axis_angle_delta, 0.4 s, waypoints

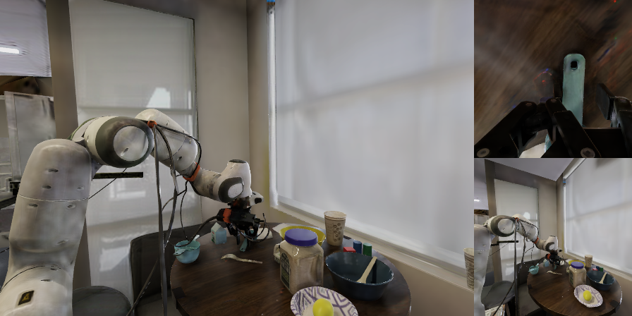R 580 254 23, 13 15 -98, -67 75 3, 41. Camera 165 -555 427, 44 90 -7, 90 -44 -2

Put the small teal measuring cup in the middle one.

position: 0.9 0.2 -0.5; rotation: -0.19 -0.88 -0.43 1.7; gripper: 4.2
